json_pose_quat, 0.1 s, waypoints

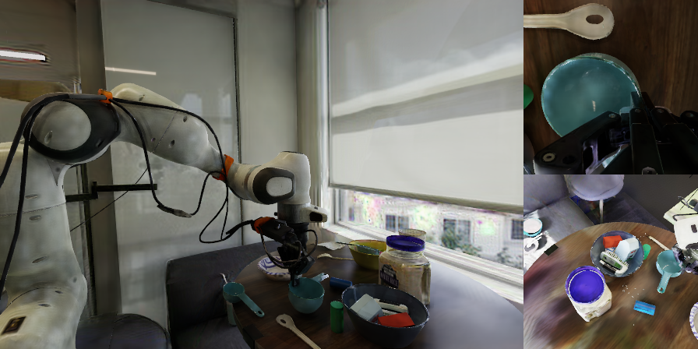R 528 13 63, 0 0 -100, -10 100 0, 3. Camera 156 -548 397, 44 90 -6, 90 -44 -2
{"arm": {"position": [0.528, 0.013, 0.063], "rotation": [0.002, -0.050, 0.999, -0.001], "gripper": 0.003}}

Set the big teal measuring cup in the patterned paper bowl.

{"arm": {"position": [0.544, 0.064, 0.099], "rotation": [-0.001, 0.051, 0.999, -0.018], "gripper": 0.000}}
